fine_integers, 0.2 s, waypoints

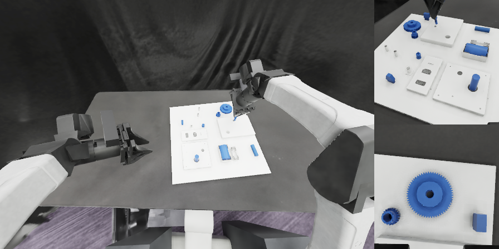R 506 -183 62, 43 6 -90, 13 -99 -1, 10. L 344 182 130, 37 -82 -43, -91 -41 0, 35. Camera 157 37 547, 54 1 -84, -4 -100 -4
50612,-18286,6205,-30246,-1956,-6867,978,34376,18190,13029,18960,-12265,11953,3468

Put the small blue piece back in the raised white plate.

50626,-18286,5120,-30275,-1947,-6650,0,34384,18180,13023,18957,-12261,11951,3496
